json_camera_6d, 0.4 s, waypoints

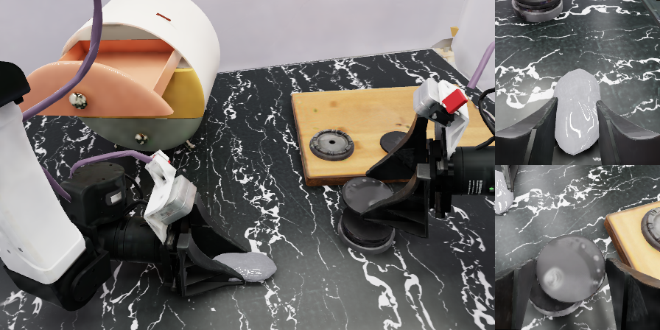R 171 33 478, -90 0 44, 32 -69 65, 69. L -15 130 473, 100 7 0, -4 64 -77, 36. Camera 433, -6 -73 -68
{"right": {"position": [0.171, 0.033, 0.478], "rotation": [-0.305, -0.727, -0.615, 0.321, -0.687, 0.652], "gripper": 0.069}, "left": {"position": [-0.015, 0.130, 0.473], "rotation": [0.050, -0.768, -0.639, -0.044, 0.637, -0.769], "gripper": 0.036}}

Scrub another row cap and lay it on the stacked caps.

{"right": {"position": [0.172, 0.061, 0.481], "rotation": [-0.304, -0.760, -0.574, 0.298, -0.649, 0.700], "gripper": 0.055}, "left": {"position": [-0.009, 0.122, 0.477], "rotation": [0.032, -0.738, -0.674, -0.044, 0.672, -0.739], "gripper": 0.074}}
